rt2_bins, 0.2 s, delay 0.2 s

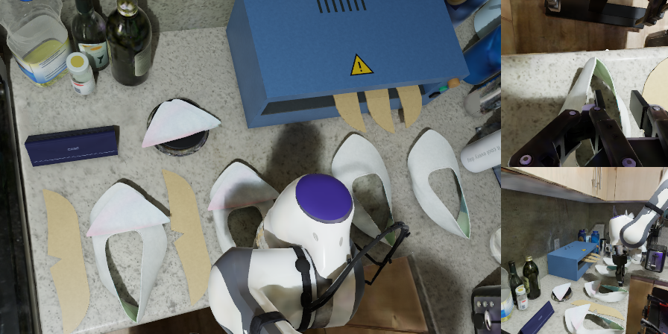R 351 -6 123, -17 -1 -99, -13 99 1, 31. Camera 301 203 953, 27 -23 -94, -6 -97 22

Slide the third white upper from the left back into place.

0 135 106 128 133 125 137 163
